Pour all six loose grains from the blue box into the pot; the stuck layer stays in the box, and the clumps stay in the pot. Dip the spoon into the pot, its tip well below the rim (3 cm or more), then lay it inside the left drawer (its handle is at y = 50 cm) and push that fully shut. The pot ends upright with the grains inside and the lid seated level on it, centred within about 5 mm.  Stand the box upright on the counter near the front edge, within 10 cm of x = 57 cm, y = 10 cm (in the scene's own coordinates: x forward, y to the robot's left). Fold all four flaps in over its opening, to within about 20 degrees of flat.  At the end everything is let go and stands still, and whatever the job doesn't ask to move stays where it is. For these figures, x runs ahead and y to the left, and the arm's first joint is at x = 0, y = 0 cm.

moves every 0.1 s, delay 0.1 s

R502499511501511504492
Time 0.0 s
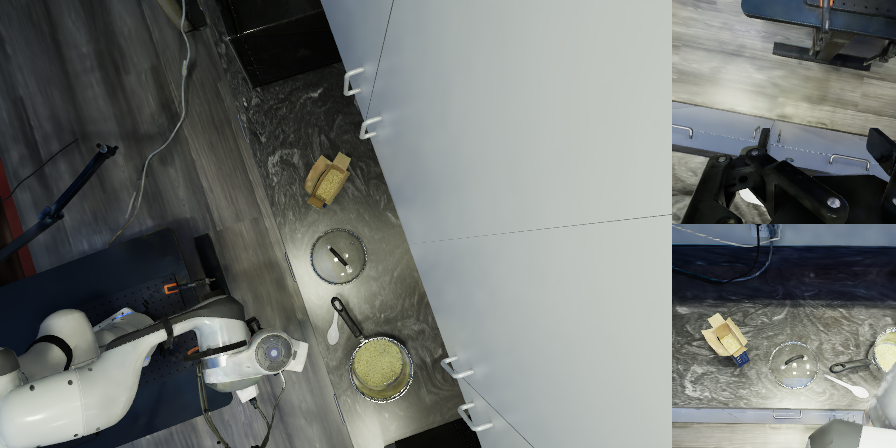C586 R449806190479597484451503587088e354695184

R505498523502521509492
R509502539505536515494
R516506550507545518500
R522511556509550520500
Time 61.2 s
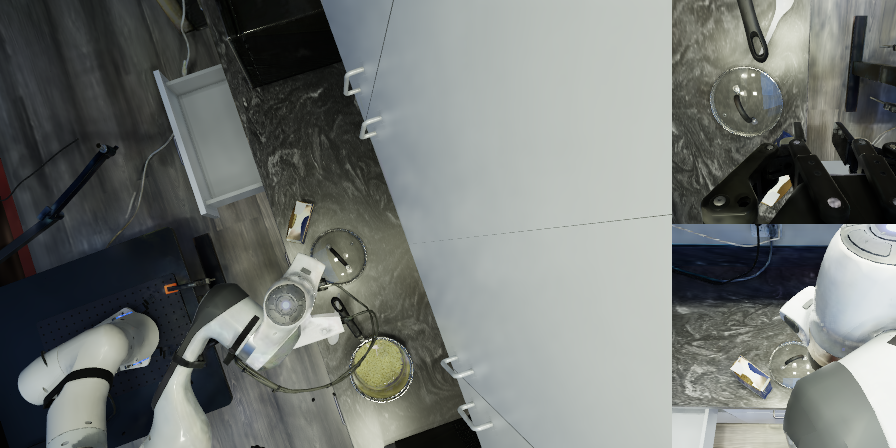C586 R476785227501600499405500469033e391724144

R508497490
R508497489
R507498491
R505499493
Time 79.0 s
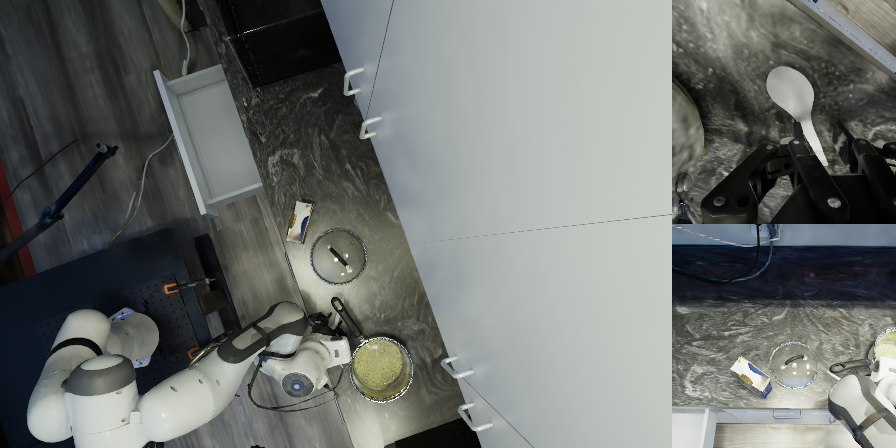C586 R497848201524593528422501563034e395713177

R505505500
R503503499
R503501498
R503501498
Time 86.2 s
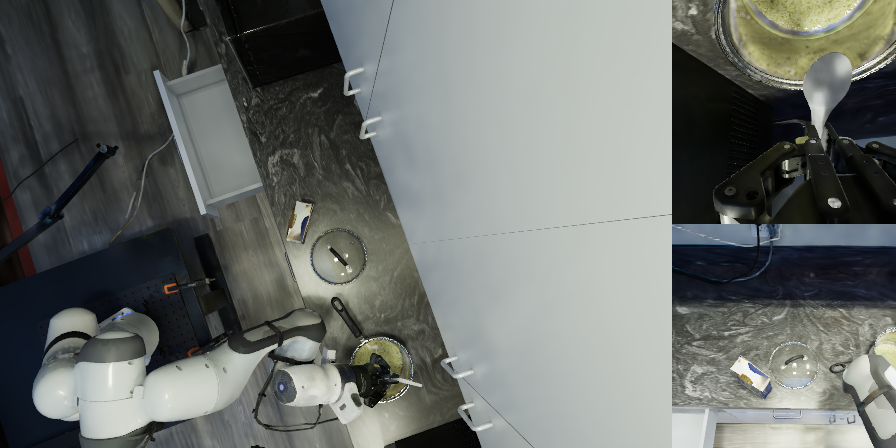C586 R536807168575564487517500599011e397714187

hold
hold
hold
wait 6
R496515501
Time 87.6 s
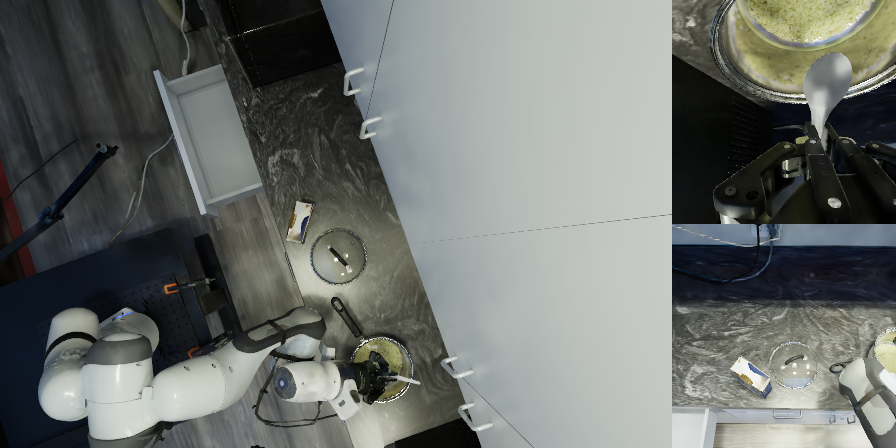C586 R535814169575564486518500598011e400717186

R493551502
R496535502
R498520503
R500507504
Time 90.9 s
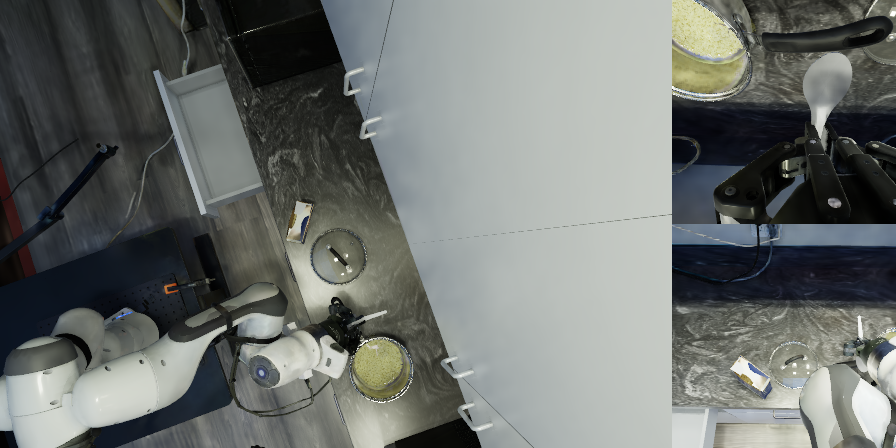C586 R511801210557580518465504593011e374700188

R429499569494473509490
R429500569494475508490
R429500569494476508490
R429501567494476507490
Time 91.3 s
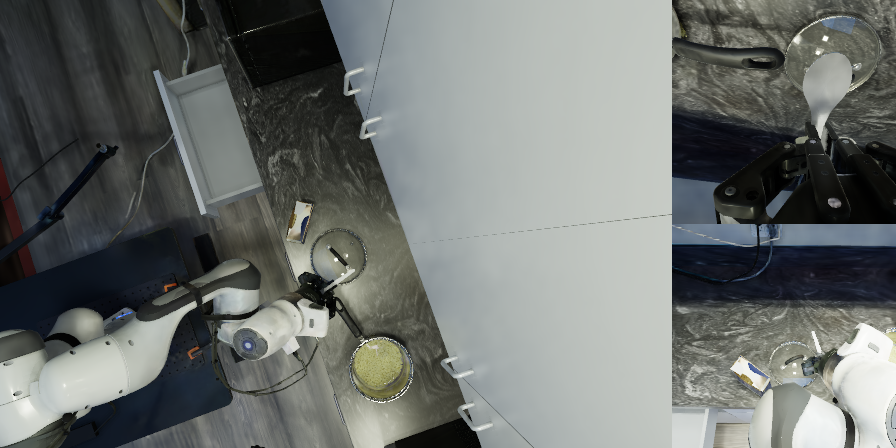C586 R493802232544586526441505581011e364697192

R430502566494476506490
R431505564493476505490
R432507563493476505490
R434511562493476504490
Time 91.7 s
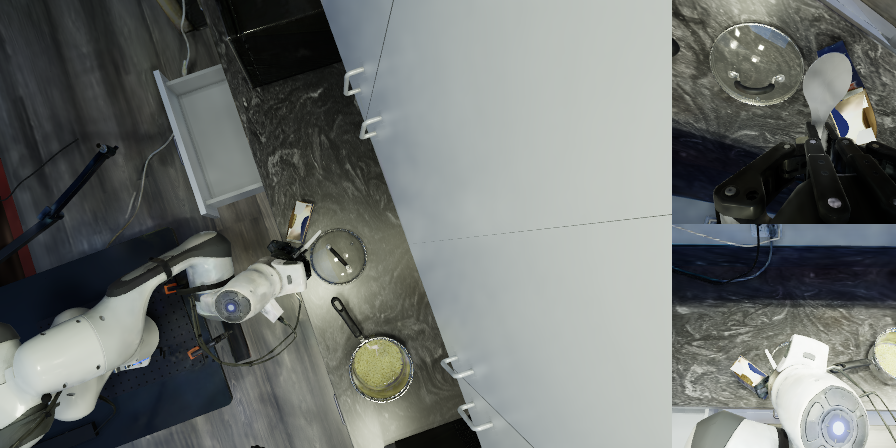C586 R473805254531590530424504565011e357696195

R435514561493475503490
R437519560493474502490
R438523561493474502490
R441529561493473502490
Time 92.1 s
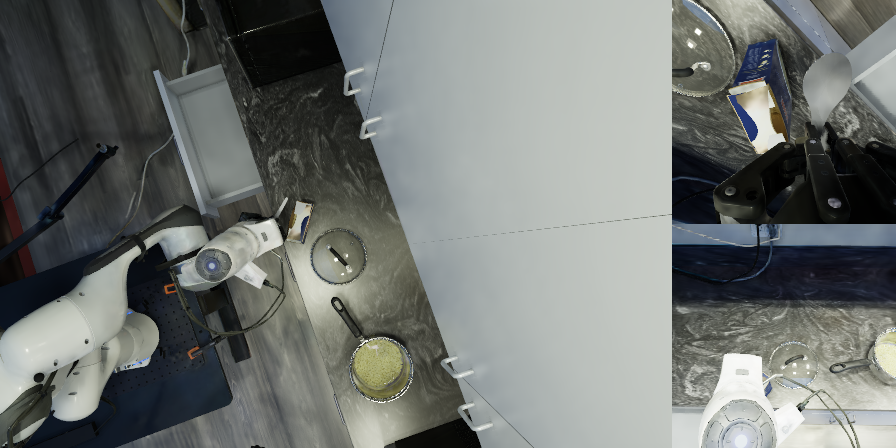C586 R454810274521593530411506545011e355696198

R443534562494473502490
R447540563495473501490
R450542565497473501490
R452546568498473500490
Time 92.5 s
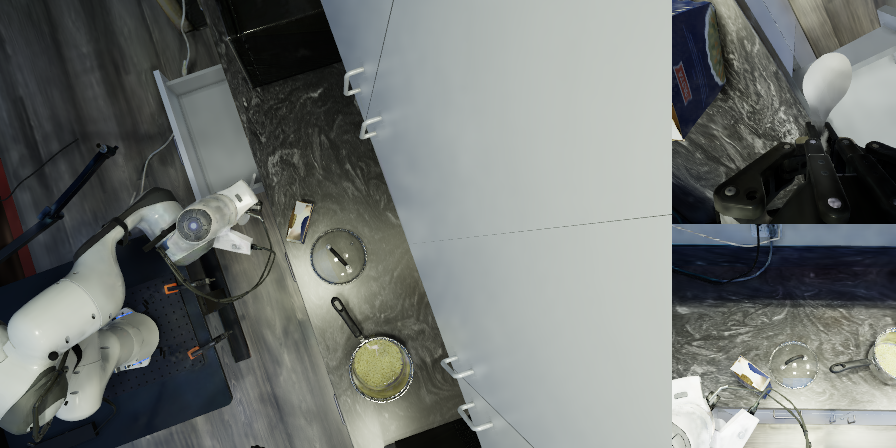C586 R435820290513595527402509518011e360698201

R454548569498474501490
R456552569499475501490
R458556568499476501490
R463562565499478500490
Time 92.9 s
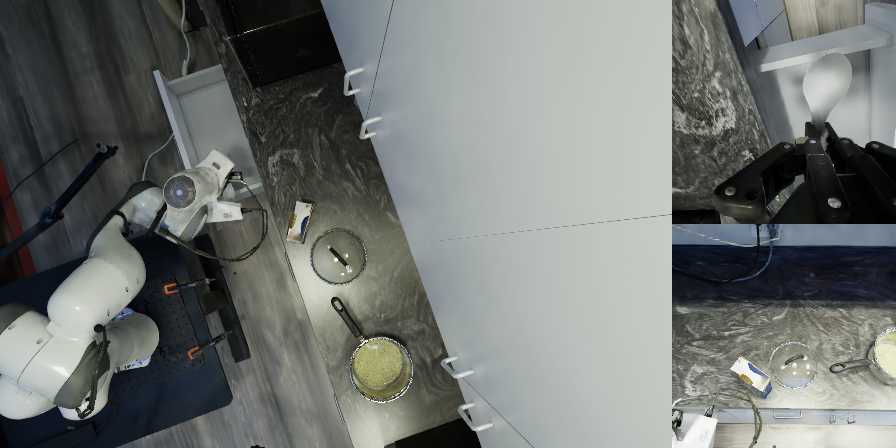C586 R418834308507596526401510489011e373704208

R467567563498480500490
R477570553499486500490
R487572545499491500490
R499568533500496500490
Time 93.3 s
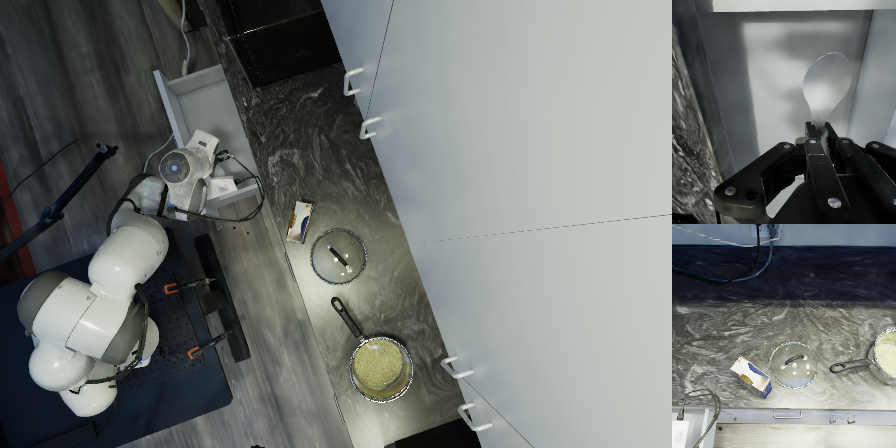C586 R406853322502597525405510469011e384715222

R505564525
R509559520
R509556517
R508549516
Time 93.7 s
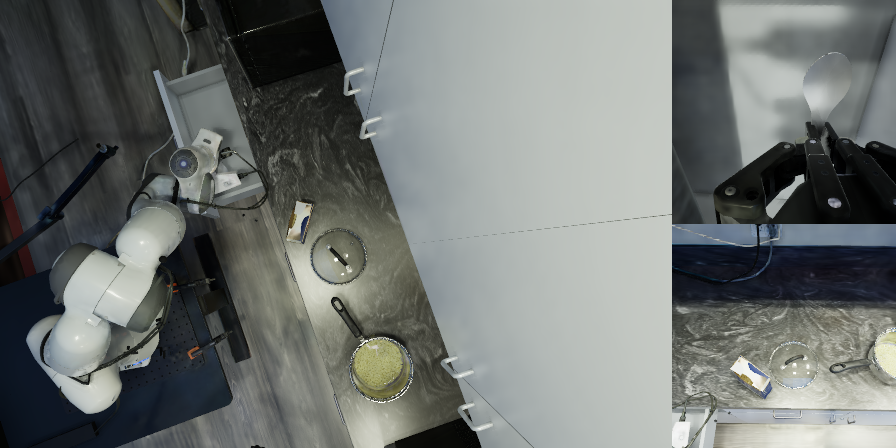C586 R403871327500597524406509466011e389728234

R508544515
R508535514
R509529512
R510521510
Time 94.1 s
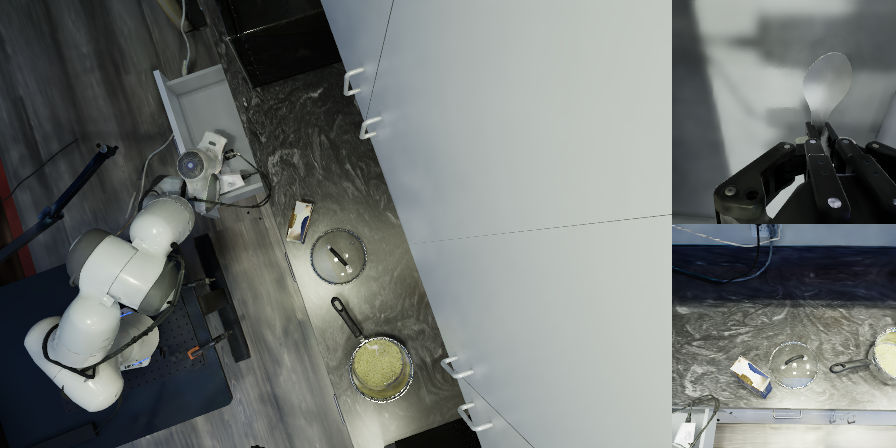C586 R403884329500597524406508466011e390737241

R510517509
R510510508
R509506508
R509503507
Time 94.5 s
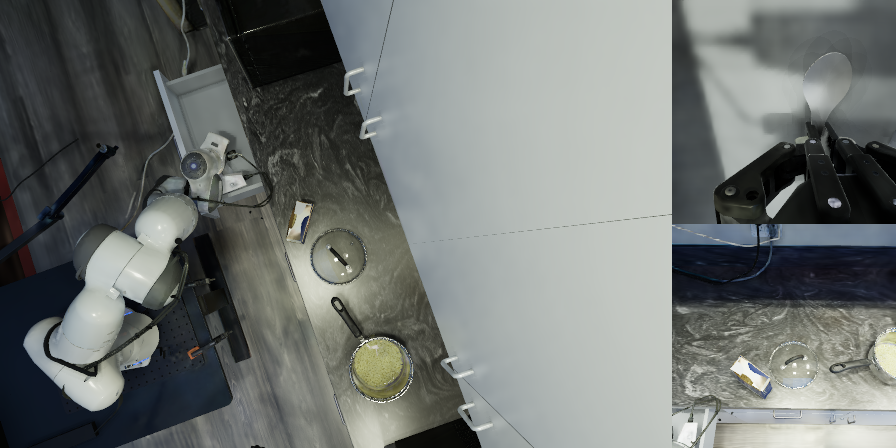C586 R403889329500597525406508466011e391741243

R508501507
R508501506
R508501505
R507501505
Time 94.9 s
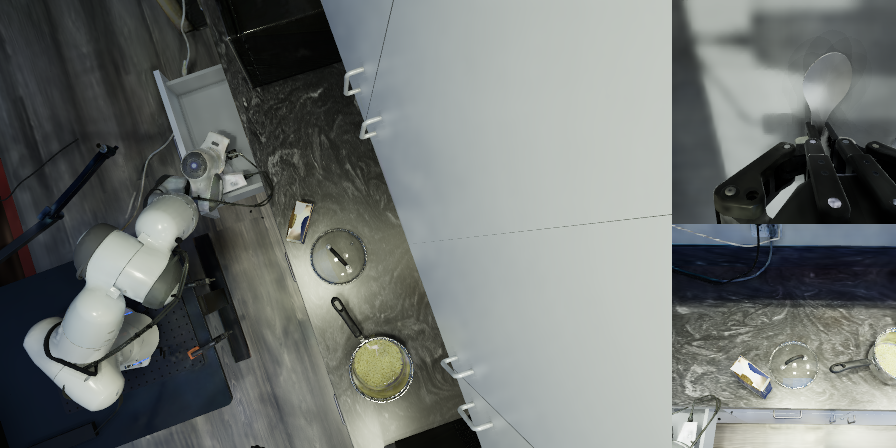C586 R404889330500597525406509467011e391741243

R504502503
R502501502
hold
hold
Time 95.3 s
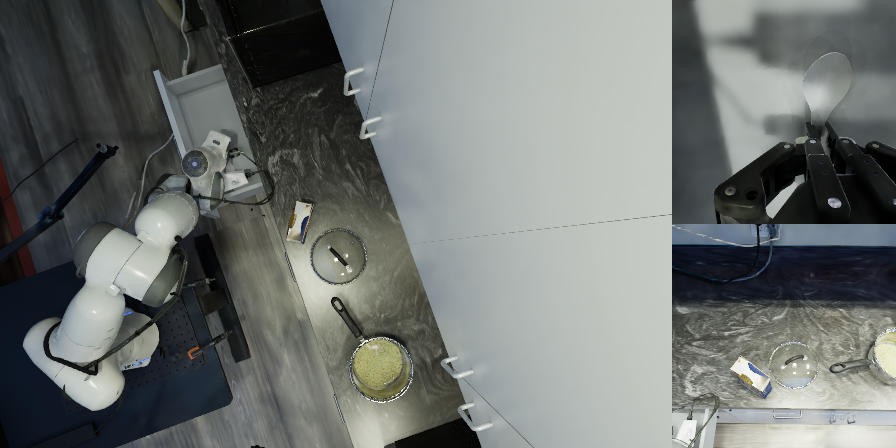C586 R405889331502597525406510467011e390742244

hold
hold
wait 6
R500500498499500500515
R500500498499500500515
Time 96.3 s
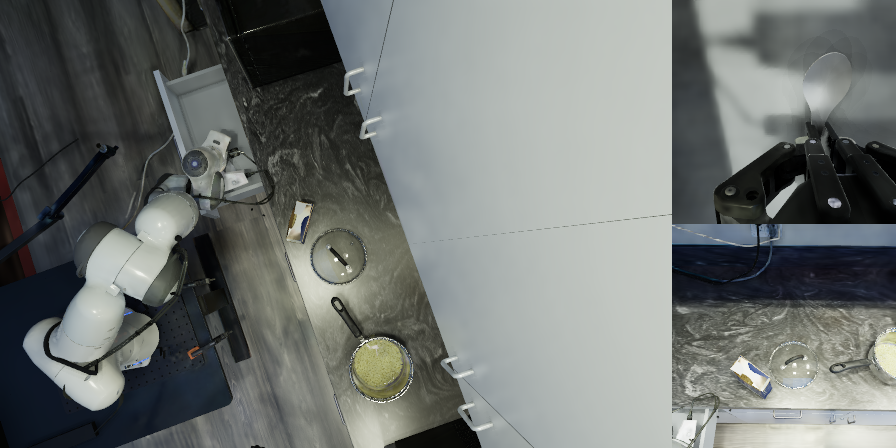C586 R405889331502597525406510467011e390742244

R500500499500500500515
R500499499500500500506
hold
hold
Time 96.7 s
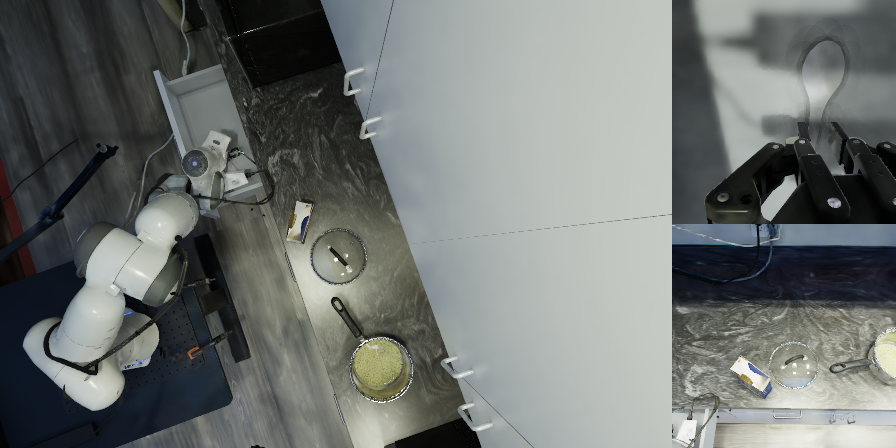C586 R405889331502597525406510467026e390742244

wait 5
R500485499
R500471498501500501500
R500453496
R499439492500499503500
R498430484500499504500
R496427478499498504500
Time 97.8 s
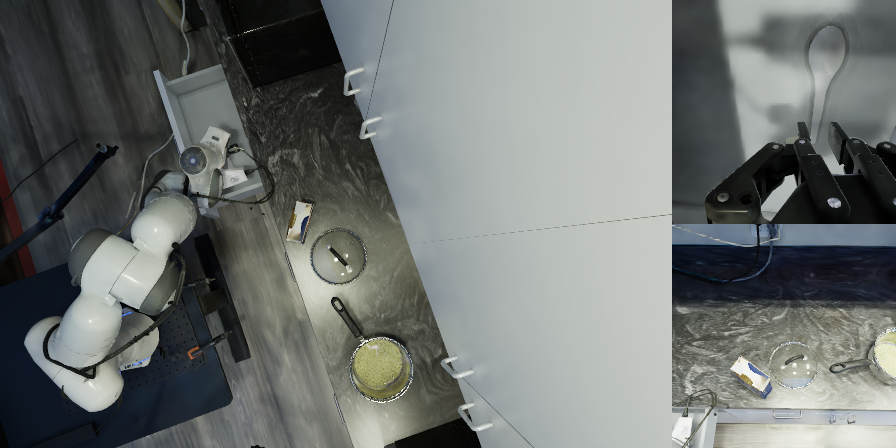C586 R407878333501596527406510468026e391735239

R491435460498498505500
R486443444497498506500
R480455429496498506500
R477462420496498506500
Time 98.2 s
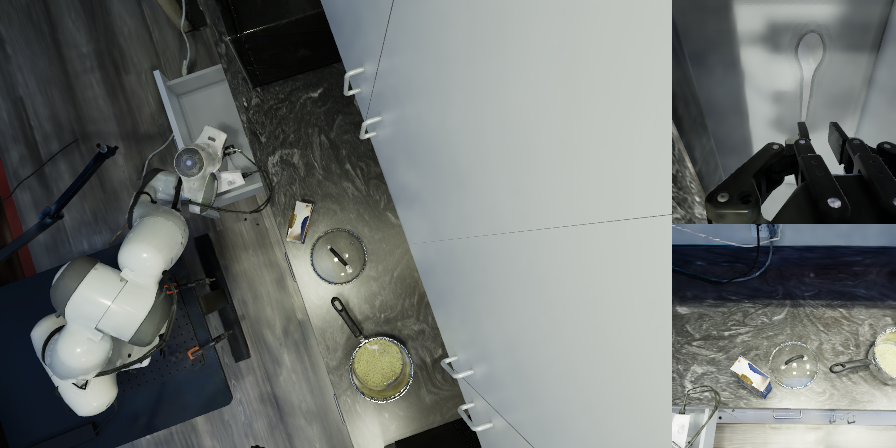C586 R406859325497597526405505468026e391722225

R468472417493498504500
R460479418490498501500
R450487425486498497500
R443492431484498493500
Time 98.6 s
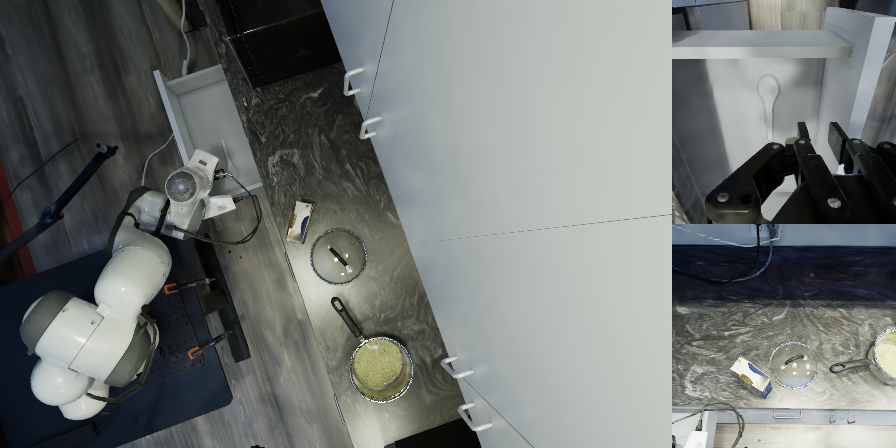C586 R398852304491598519405498468026e385710212

R445502440484499492500
R450510447485501491500
R470525466491501492500
R490539482495501494500
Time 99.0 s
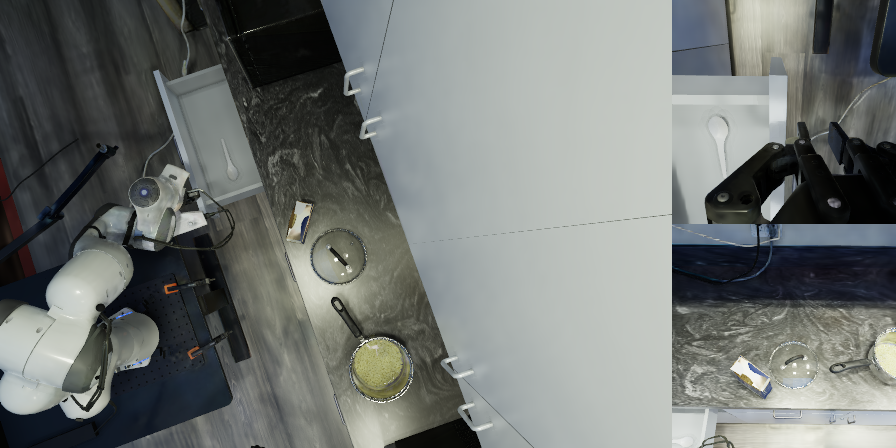C586 R381855287497600502406498466026e372704211

R516538501501500489500
R531535515505500485500
R541527526507499480500
R545519532508499476500
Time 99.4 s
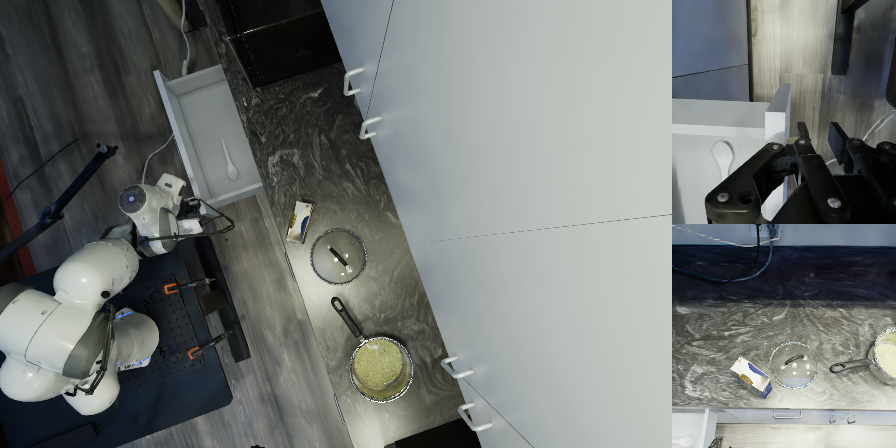C586 R385864282512599500407511465026e371706217

R553513537509498473500
R560509540509498472500
R565509541509498470500
R566509542509498470500
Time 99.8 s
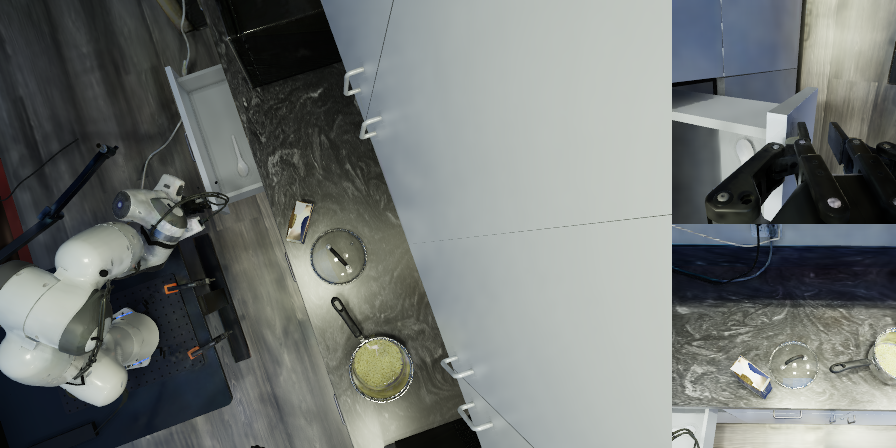C586 R397867287538592508414538465025e369710227

R566509542509498469500
R564509542509498469500
R561510540508498470500
R559511539508498470500
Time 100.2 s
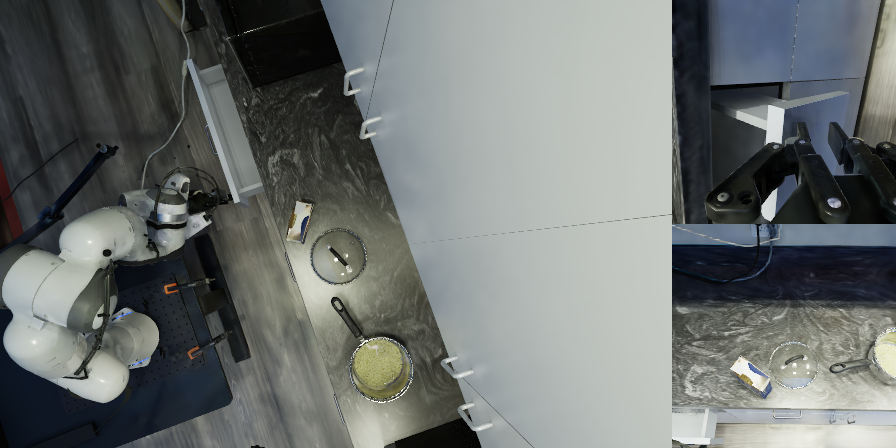C586 R415868294564575515432565467025e369716235

R554511535506498475500
R550512532505498480500
R540511527503498488500
R533510522501499494500
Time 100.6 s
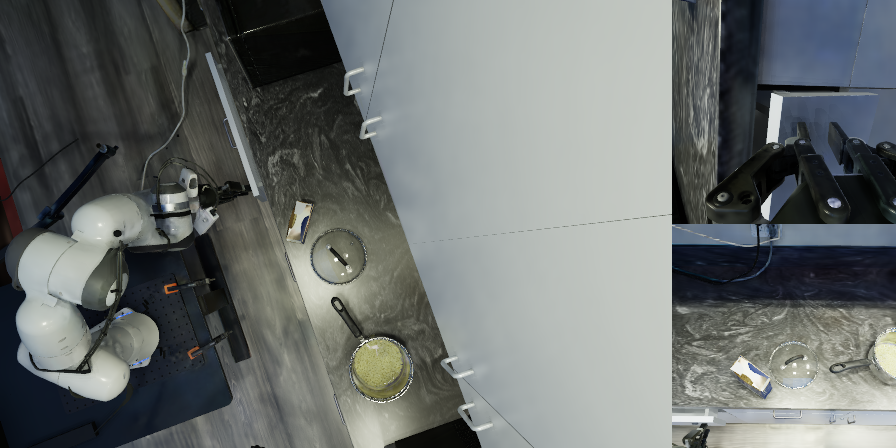C586 R430869301581556521451582471025e370724243

R525508518
R520507514
R515508511
R513508509
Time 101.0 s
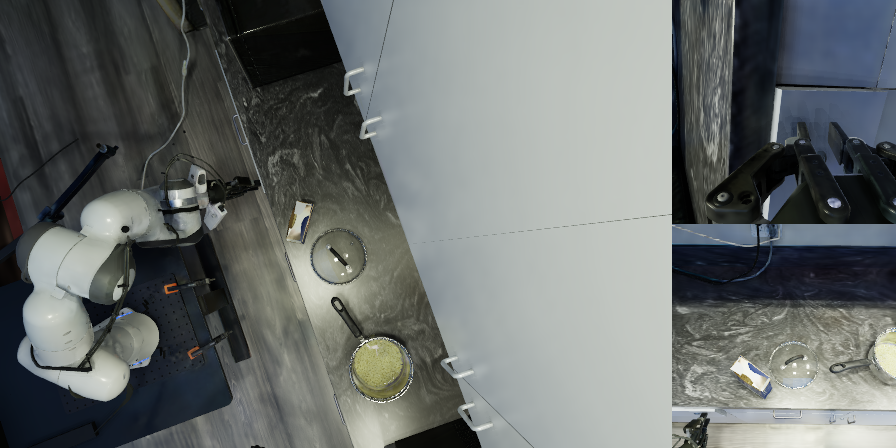C586 R436869305583552522454585473025e372727245

R511509508
R511509508
R510509508
R510508508
